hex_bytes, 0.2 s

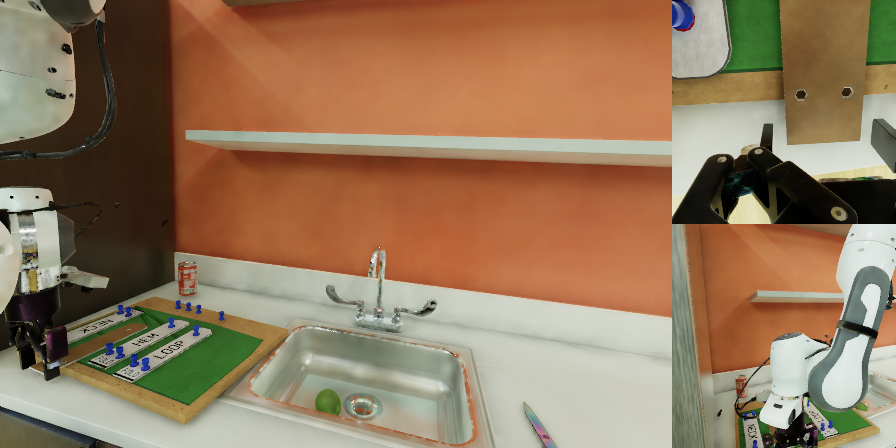R -542 400 571, 0 100 1, 92 0 -38, 70. Camera 532, 1 16 99, 100 -5 0

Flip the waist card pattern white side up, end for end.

8007F480480B802801A2F
